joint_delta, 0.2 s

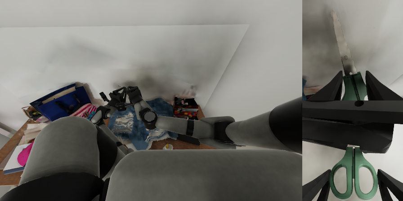R joints -24 8 -73 -93 -70 46 -9, 536 178 262, 88 46 -16, 9 17 98, 63. L joints 14 -17 38 -112 79 67 -7, 561 223 253, 91 -39 13, -14 0 99, 31. Torso joints 709. Base. Camera 62 60 679, 69 0 -72, 0 -100 -1

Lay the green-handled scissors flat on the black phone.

R500500500501501500499459 L500500500500501499499469 B500500500
